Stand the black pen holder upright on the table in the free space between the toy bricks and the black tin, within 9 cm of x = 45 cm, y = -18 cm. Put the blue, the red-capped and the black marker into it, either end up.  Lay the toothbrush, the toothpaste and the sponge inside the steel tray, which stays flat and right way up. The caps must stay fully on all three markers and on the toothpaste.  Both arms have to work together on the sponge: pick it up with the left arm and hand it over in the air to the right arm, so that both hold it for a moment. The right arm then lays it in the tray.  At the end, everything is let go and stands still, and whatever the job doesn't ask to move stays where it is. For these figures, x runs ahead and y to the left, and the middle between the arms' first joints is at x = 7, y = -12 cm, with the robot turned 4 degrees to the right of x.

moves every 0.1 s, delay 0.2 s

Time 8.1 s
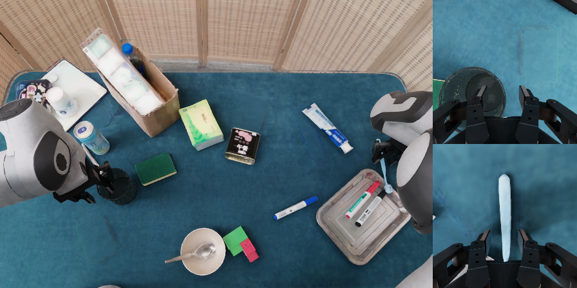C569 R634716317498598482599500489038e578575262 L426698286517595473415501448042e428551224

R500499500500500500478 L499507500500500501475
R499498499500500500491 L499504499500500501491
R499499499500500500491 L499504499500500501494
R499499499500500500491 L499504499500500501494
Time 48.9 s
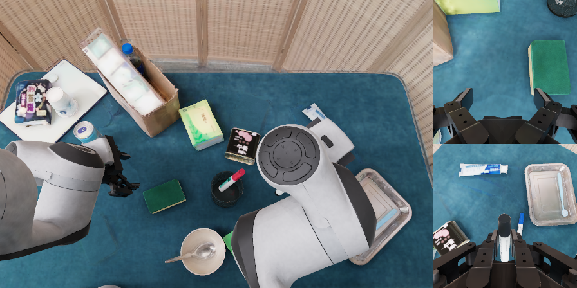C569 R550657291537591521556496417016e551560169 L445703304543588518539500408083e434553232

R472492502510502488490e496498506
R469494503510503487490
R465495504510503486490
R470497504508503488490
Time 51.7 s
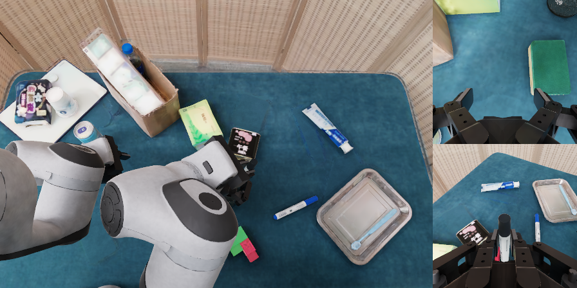C569 R520655293561571536551500414016e540556181 L445703304543588518539500408083e434553232

R497513499
R493526499
R491539498
R491547498
R492551497
R493552497498499503490
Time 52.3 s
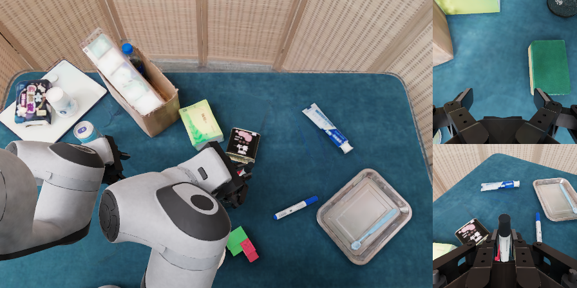C569 R519661292562569537551500414016e539556185 L445703304543588518539500408083e434553232

R493552496498500503490
R493551495498500503490
R493549494497500503490
R492546493496500504490
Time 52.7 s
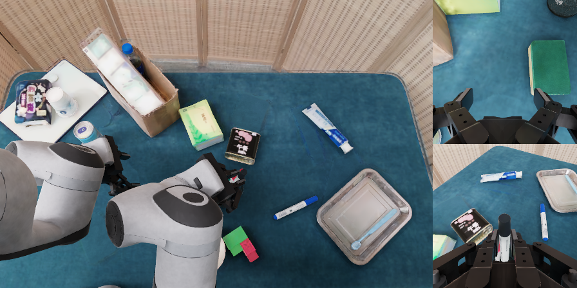C569 R517676291563568539552501415016e538553202 L445703304543588518539500408083e434553232

R494539492495502504490
R495535490494503504490e540511591
R496527491494503504490
R499518492495501502490
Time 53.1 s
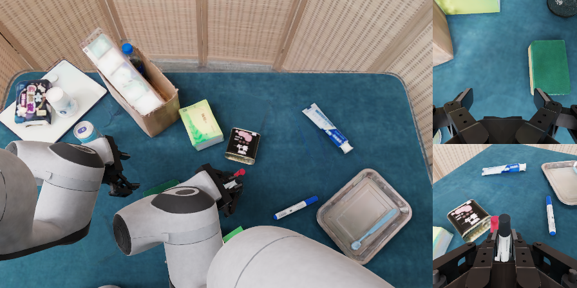C569 R515685291561568541553503415016e544553222 L445703304543588518539500408083e434553232

R500510493496500500490
R502503495
R503501496500499498514
R503501496500499497512
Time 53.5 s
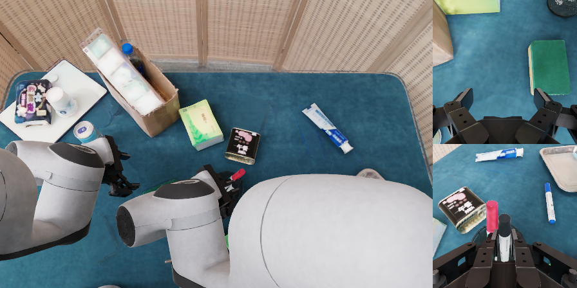C569 R514690290559572536551501414016e550555234 L445703304543588518539500408083e434553232

R503501496500499498512
R503501497500499498505
R503501498
R504501499
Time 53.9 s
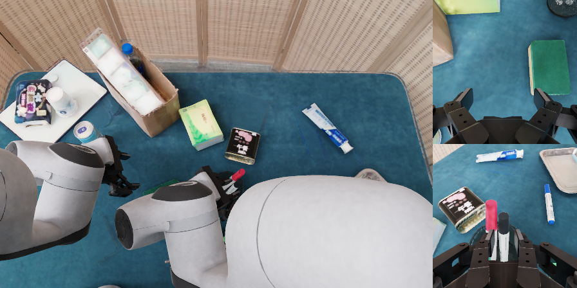C569 R514690289560571537552500414028e549555234 L445703304543588518539500408083e434553232

R503501499
R502500500
hold
hold
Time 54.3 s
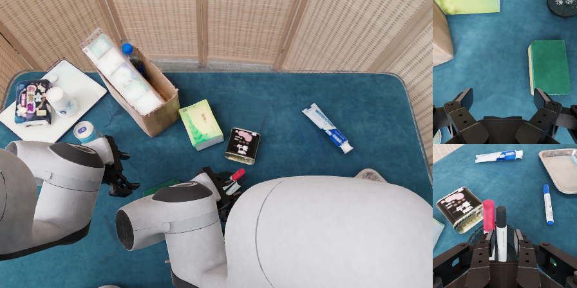C569 R515690289561571536552500414028e549555233 L445703304543588518539500408083e434553232

hold
R493490496
R486480492
R485471489499500501500
R487469493
R491459500501499501500
R496463504503499500500
